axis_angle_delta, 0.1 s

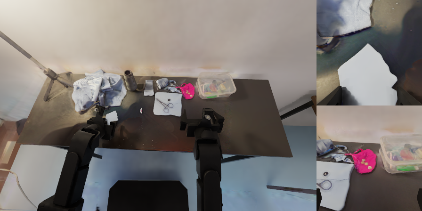R 448 -240 135, 94 -2 -35, -1 -100 3, 99. L 443 132 32, 66 -17 -73, -25 -97 0, 55. Camera 229 -97 659, 43 2 -90, 1 -100 -2

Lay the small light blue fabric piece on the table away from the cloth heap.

right position: 0.0 -0.2 0.1; rotation: 0.00 -1.00 0.03 0.1
left position: 0.4 0.1 1.3; rotation: -0.24 -0.95 0.21 1.7; gripper: 5.1
